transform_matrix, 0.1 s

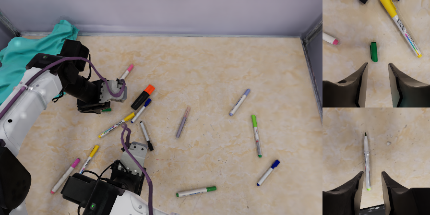R 186 77 61, 40 -12 -91, -27 -96 1, 31. L 430 185 64, 0 -42 -91, -100 0 0, 32. Camera 163 -17 747, 36 1 -93, 1 -100 -1
right matrix: 0.876 -0.268 0.402 0.186 -0.240 -0.963 -0.119 0.077 0.419 0.008 -0.908 0.061; gripper: 0.031
left matrix: -0.001 -1.000 -0.004 0.430 -0.909 0.003 -0.417 0.185 0.417 0.004 -0.909 0.064; gripper: 0.032

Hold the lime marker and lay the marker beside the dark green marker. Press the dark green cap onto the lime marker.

right matrix: 0.881 -0.261 0.395 0.178 -0.233 -0.965 -0.118 0.089 0.412 0.012 -0.911 0.042; gripper: 0.032
left matrix: 0.044 -0.999 0.000 0.437 -0.908 -0.040 -0.416 0.185 0.416 0.018 -0.909 0.039
